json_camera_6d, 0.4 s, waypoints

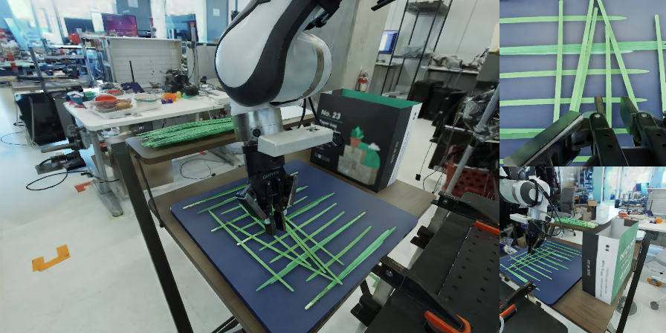R 49 114 475, 18 97 15, -78 23 -57, 23. Camera 361, 4 -89 -46
{"arm": {"position": [0.049, 0.114, 0.475], "rotation": [0.594, 0.016, -0.804, -0.784, 0.235, -0.575], "gripper": 0.023}}

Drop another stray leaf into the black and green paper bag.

{"arm": {"position": [0.045, 0.123, 0.486], "rotation": [0.568, 0.030, -0.822, -0.801, 0.247, -0.545], "gripper": 0.023}}
